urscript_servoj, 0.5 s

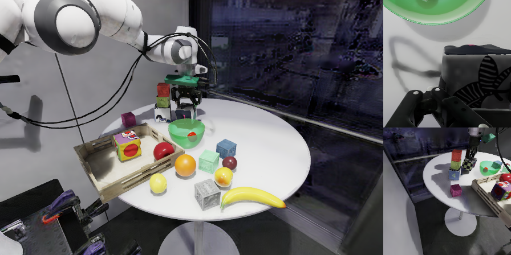R joints 8 48 4 -68 -2 115 -15, 745 142 91, -1 2 -100, -46 89 2, 72. Camera 178 -490 459, 60 64 -48, 72 -69 -1
servoj([0.1344, 0.8335, 0.0697, -1.1816, -0.0278, 2.0146, -0.2656])
rq_move(44)

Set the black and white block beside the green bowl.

servoj([0.1389, 0.8751, 0.0622, -1.1667, -0.0463, 2.0474, -0.2769])
rq_move(161)
